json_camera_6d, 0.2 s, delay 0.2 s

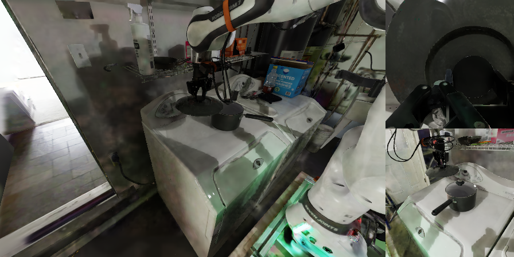R 33 -151 702, -2 82 57, -80 33 -50, 54. Camera 493, 1 -82 -58
{"arm": {"position": [0.033, -0.151, 0.702], "rotation": [0.605, 0.464, -0.647, -0.796, 0.334, -0.505], "gripper": 0.054}}

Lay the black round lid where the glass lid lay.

{"arm": {"position": [0.112, -0.187, 0.707], "rotation": [0.603, 0.467, -0.647, -0.798, 0.350, -0.491], "gripper": 0.014}}
